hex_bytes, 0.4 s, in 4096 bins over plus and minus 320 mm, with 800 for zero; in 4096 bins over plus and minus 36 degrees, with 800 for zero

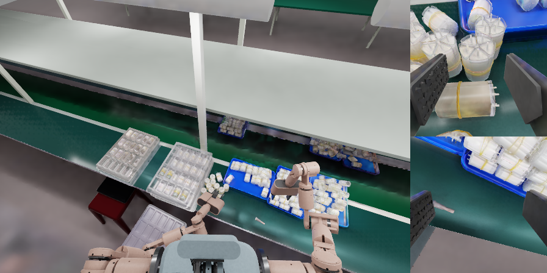R 423 1155 461, 1 100 -1, 100 -1 -3, 82. L 63 1277 546, 43 57 70, 85 0 -52, 51. Camera 1343, -2 77 63, 100 3 0

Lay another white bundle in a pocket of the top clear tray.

80080080080080080000080480788D7FD80C8005C7
